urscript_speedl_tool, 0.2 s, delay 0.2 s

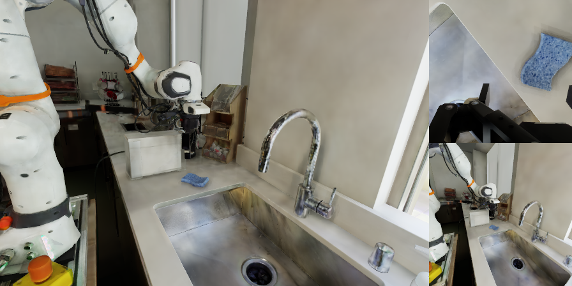R -78 312 796, 4 100 -5, 13 4 99, 88. Camera 460, 2 31 95, 100 -5 0

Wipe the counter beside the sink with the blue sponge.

speedl(in_tool([0.007, 0.029, 0.041, -0.01, 0.04, 0.24]), a=5)
rq_move(0)
